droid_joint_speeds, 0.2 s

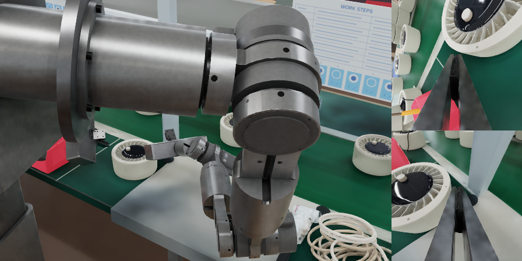R joints 114 -82 -97 -60 36 33 -36, 657 -104 86, 66 56 -51, 62 -78 -5, 0. L joints 58 88 -23 -65 16 67 -11, 608 77 94, 72 -17 -68, -69 -33 -65, 0. Torso joints 137. Base. Camera -496 -564 887, 82 25 -51, 30 -96 0

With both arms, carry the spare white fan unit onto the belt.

[0.01, -0.01, -0.05, 0.12, 0.07, -0.11, -0.05, 1.00, 0.03, -0.02, 0.01, 0.04, 0.03, -0.06, -0.04, 1.00, 0.000, 0.000, 0.000, 0.00]
